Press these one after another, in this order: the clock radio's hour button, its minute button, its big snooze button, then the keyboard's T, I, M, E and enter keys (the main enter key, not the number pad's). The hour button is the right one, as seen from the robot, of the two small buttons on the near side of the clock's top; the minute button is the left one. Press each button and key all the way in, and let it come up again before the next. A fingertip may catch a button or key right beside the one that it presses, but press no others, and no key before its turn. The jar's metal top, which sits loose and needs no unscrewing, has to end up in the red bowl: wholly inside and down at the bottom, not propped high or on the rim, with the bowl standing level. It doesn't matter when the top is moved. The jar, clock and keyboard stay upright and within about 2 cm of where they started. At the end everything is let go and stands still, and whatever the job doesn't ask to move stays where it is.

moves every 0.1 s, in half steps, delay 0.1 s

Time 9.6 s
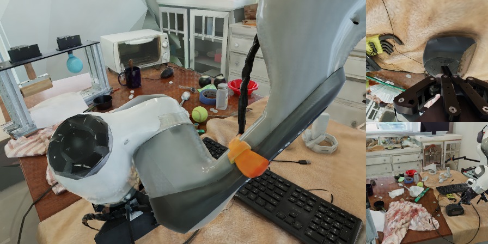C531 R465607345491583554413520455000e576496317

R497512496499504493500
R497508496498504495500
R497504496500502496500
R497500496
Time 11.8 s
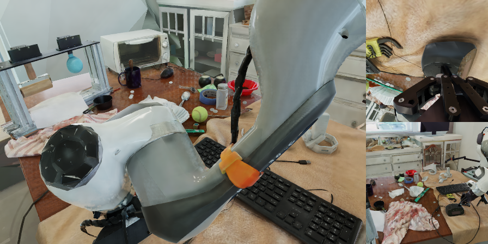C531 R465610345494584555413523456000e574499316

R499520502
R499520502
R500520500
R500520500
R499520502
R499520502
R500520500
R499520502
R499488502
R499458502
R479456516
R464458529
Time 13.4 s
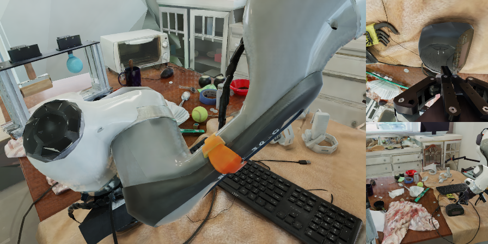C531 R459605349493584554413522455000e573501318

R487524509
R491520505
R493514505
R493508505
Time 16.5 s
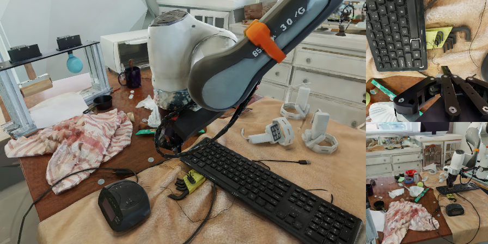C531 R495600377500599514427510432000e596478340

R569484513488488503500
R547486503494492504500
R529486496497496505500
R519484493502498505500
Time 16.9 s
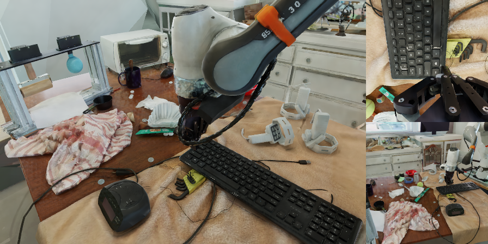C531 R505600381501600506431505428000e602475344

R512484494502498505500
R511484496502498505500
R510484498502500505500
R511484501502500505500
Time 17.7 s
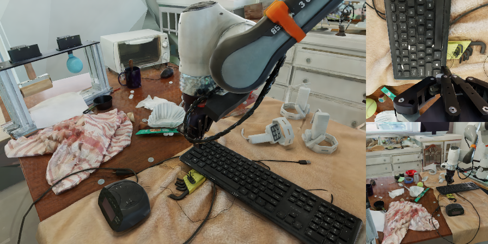C531 R507598381499600507431504427000e605473342

hold
R496504500
R495502502
R495502502
R495502502
R495502502
R495502502
R495502502
R495502502
R495502502
R495502502
R496504503
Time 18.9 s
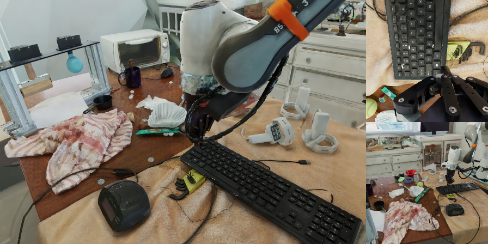C531 R507598380498600507431504427000e605472342

R497504501
hold
hold
hold
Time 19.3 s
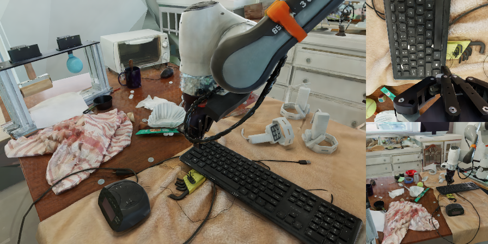C531 R507598380498600507431504427000e605473343

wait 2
R524506500
R546514502
R573524504
R594528503
R583518502
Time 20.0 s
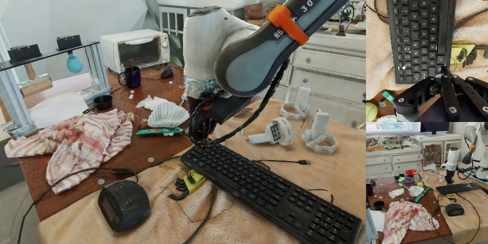C531 R511602381499600506432504427000e606473343

R590514501
R589512498
R581508497
R572512499
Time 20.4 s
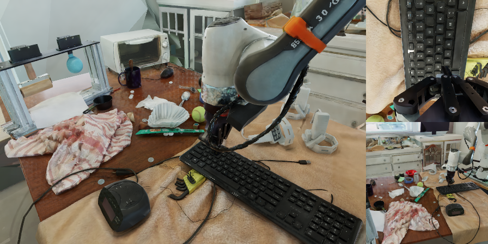C531 R521607382500600505431503427000e609471343

R560516500
R545510499
R531514499
R524514500
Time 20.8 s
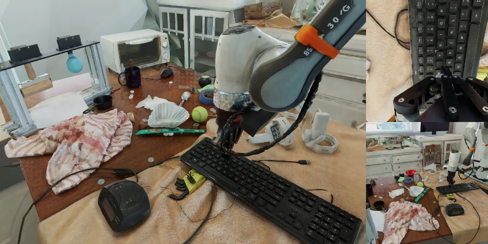C531 R528610382499600505431503428000e611470343

R517510501
R513514504
R511516505
R509520504
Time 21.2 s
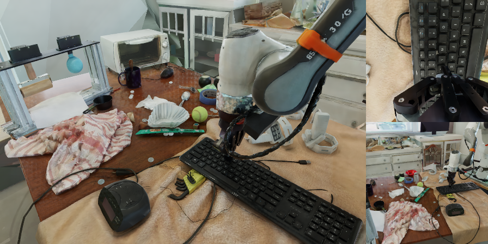C531 R529612382499600504431502428000e610470344

R509518504
R509518504506498501500
R506518505506498501500
R506520505507498499500
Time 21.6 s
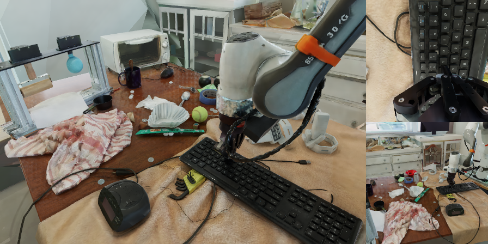C531 R529614382499600504431502428000e610471344

R507516503507498499500
R507514503
R507514503
R507514503
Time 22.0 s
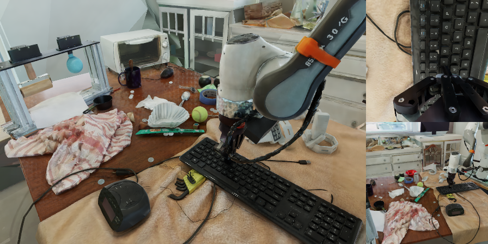C531 R529615382499600505432503427000e610470344

R507514503
R507514503
R507514503
R507514503
R508484502
R507454499
R530454479
R554460457
R566472445
R573480440
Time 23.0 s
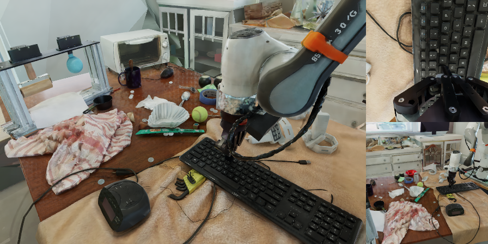C531 R532611380499600506433503426000e612468342

R567482443
R553484454
R537498469
R523508480503506504500
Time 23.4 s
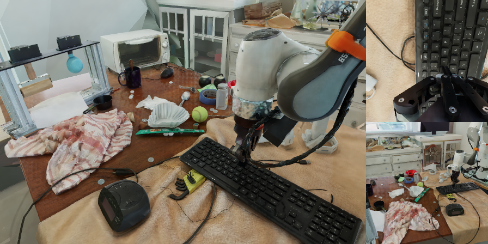C531 R539611374500600506433504426000e615465338

R515512487503504504500
R510516494
R508518497
R505520498
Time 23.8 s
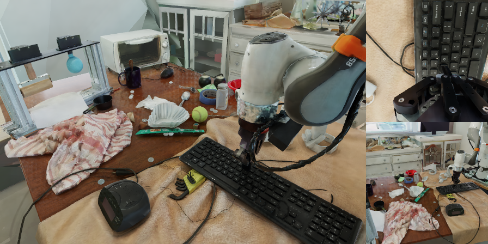C531 R540613373499600505432503426000e616465338

R505516498
R503518499
R503518499
R502520501
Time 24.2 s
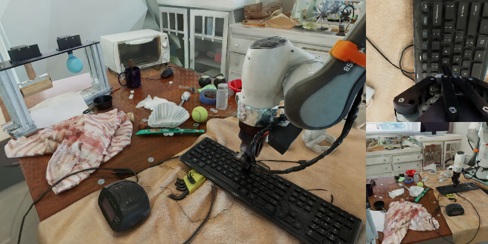C531 R540615373499600505432503427000e615466339

R502516501
R504514500
R504514500
R504514500
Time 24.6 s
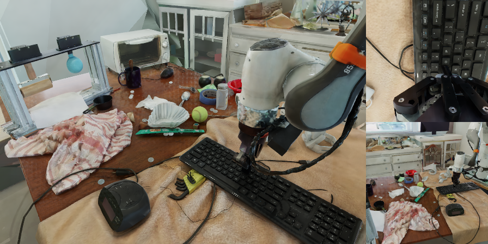C531 R540615373499600505432503427000e614466339

R504514500
R504514500
R505514498
R505514498
R505514498
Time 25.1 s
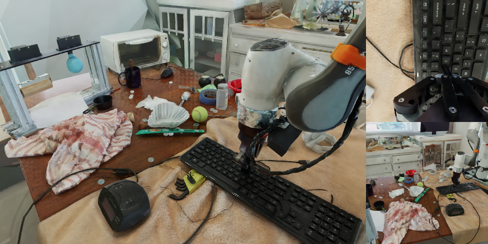C531 R540615373499600506432504427000e614466339

R507484495
R506452492
R483452474
R466456459
R459466452
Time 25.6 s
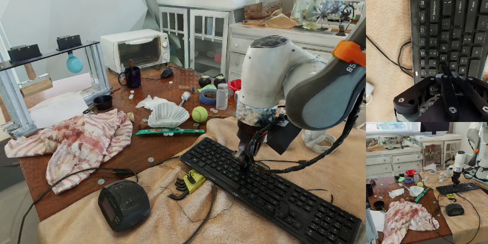C531 R537613372497600507432503427000e614466338

R463476456
R481494471500504496500
R493510486500504496500
R502518496498504495500
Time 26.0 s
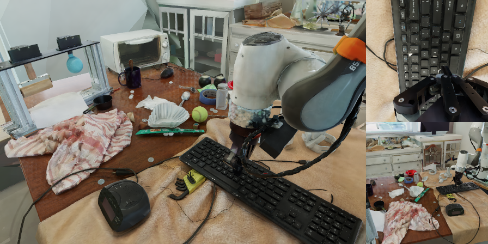C531 R533611366497600507432503426000e613466336

R502522501
R500520504
R498518504
R496510503
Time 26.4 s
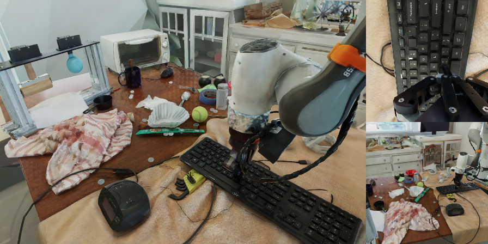C531 R533615366499600505432503427000e612467338

R496510505
R496512505
R498516504
R499514502
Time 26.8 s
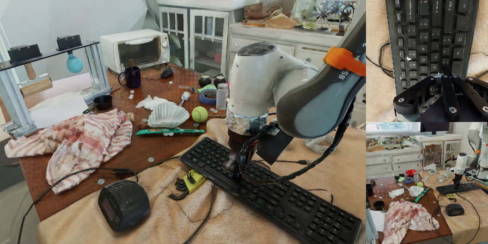C531 R533616366499600505432503427000e611468339

R499514502
R499514502
R499514502
R499514502
R499514502
R499514502
R499514502
R500482500
R499452497
R489450523
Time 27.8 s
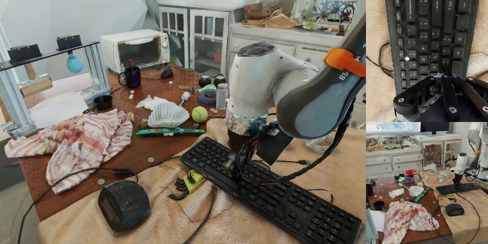C531 R532616367499600506432503427000e611468338

R480450550
R483460554
R479470567
R475480575
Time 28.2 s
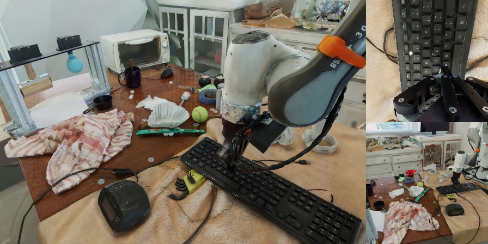C531 R529610373497600507431504427000e611467339

R472488573
R470492572
R471494566
R476496551
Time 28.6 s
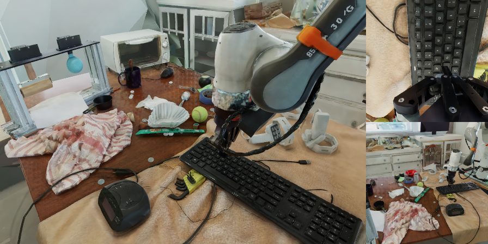C531 R525608384497600508431504428000e610469342

R485508531
R493520514
R500522504
R502520501
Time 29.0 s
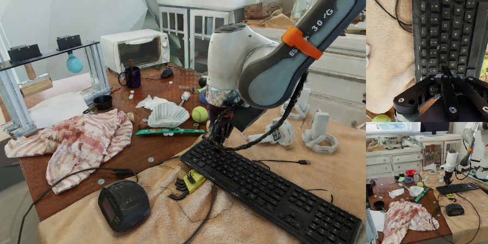C531 R522610389498600507431504428000e607472345

R501516503
R500514504
R497508505
R497508505
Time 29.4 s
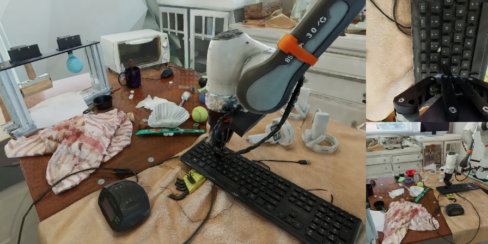C531 R523614389499600506431504428000e606474347

R497510505
R497516505
R497516505
R497514505
R497514505
R498514504
R498514504
R498514504
R498514504
R498514504
R499484502
R498454499
R520456476
R543460452
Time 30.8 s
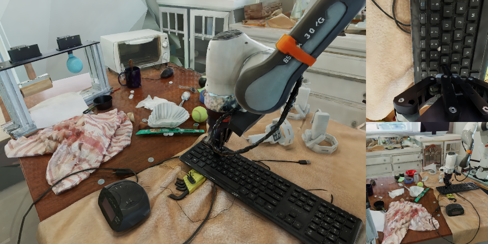C531 R522613389498600507431504428000e606474346

R555470440
R568476424
R573480417
R575482414
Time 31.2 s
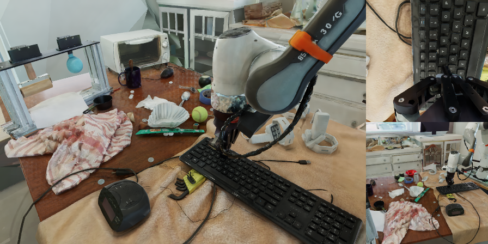C531 R528612382500600506433504426000e610470343

R580482412
R580480412
R579478414
R578478415
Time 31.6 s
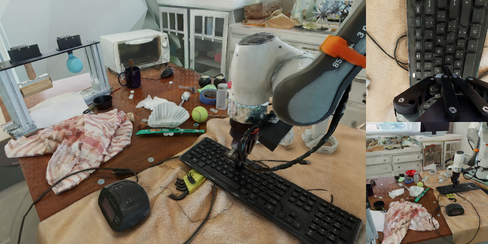C531 R538613370500600505433504426000e614466337

R580480416503504504500
R579480418503504504500
R575480423503504504500
R567480430
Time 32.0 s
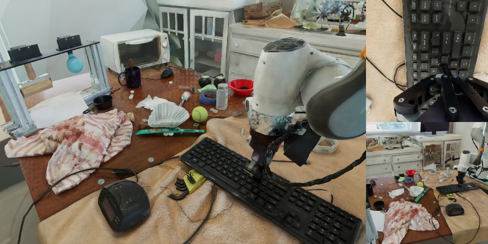C531 R547613359500600505432504426000e619462332

R554480444
R537492464
R522502482
R513506491
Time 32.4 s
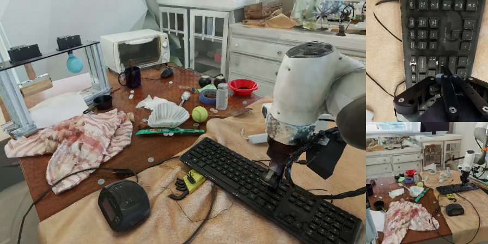C531 R553614353500600505432504427000e622460328

R508512497
R506514501
R504518500
R504514500
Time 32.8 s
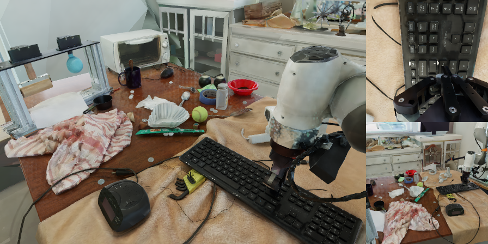C531 R554616353499600506432504427000e622460329

R503514499
R500514500
R500516500
R500514500
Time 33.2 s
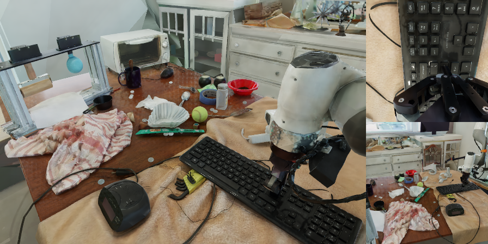C531 R554617353499600506432504427000e620461330

R503514499
R503514499
R503514499
R503514499
